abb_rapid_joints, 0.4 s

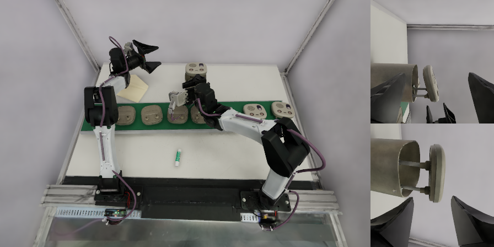R joints 44 104 69 20 19 -83, 450 -5 217, 89 38 -25, 24 8 97, 50. L joints 4 138 103 37 50 -94, 616 197 211, 69 -73 -1, 3 0 100, 88. Camera -124 11 844, 50 3 -87, 5 -100 -1
T_ROB_R: MoveAbsJ [43.6,103.9,68.9,20.1,19.3,-83.3], vmax, fine, tool0;
T_ROB_R: g_MoveTo 49.7;
T_ROB_L: MoveAbsJ [4.4,137.6,103.2,37.4,50.0,-94.3], vmax, fine, tool0;
T_ROB_L: g_MoveTo 87.8;

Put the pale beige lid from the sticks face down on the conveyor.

T_ROB_R: MoveAbsJ [42.7,106.4,70.9,22.7,18.4,-82.3], vmax, fine, tool0;
T_ROB_R: g_MoveTo 50.3;
T_ROB_L: g_MoveTo 88.2;
